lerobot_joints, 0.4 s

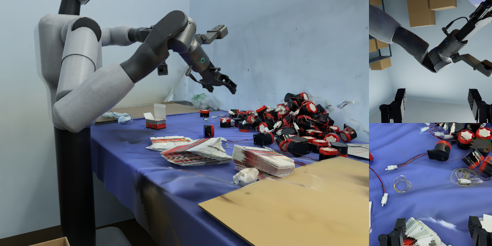R joints -21 43 55 -118 13 58 72, 364 -427 232, 75 33 -58, 40 -92 -1, 72. L joints -99 28 95 -99 97 -8 40, 284 -177 356, -34 -90 -28, 92 -38 11, 72. Camera -222 -1248 314, 48 86 -18, 87 -48 0
{"right_j1.pos": -20.8, "right_j2.pos": 43.2, "right_j3.pos": 54.9, "right_j4.pos": -117.7, "right_j5.pos": 12.5, "right_j6.pos": 57.9, "right_j7.pos": 71.8, "right_grip.pos": 100, "left_j1.pos": -99.4, "left_j2.pos": 27.7, "left_j3.pos": 94.6, "left_j4.pos": -99.3, "left_j5.pos": 97.5, "left_j6.pos": -7.6, "left_j7.pos": 39.9, "left_grip.pos": 100}

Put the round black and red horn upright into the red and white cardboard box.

{"right_j1.pos": -20.8, "right_j2.pos": 43.2, "right_j3.pos": 54.9, "right_j4.pos": -117.7, "right_j5.pos": 12.5, "right_j6.pos": 57.9, "right_j7.pos": 71.8, "right_grip.pos": 100, "left_j1.pos": -114.9, "left_j2.pos": 29.0, "left_j3.pos": 111.3, "left_j4.pos": -96.7, "left_j5.pos": 111.8, "left_j6.pos": -11.2, "left_j7.pos": 51.4, "left_grip.pos": 100}
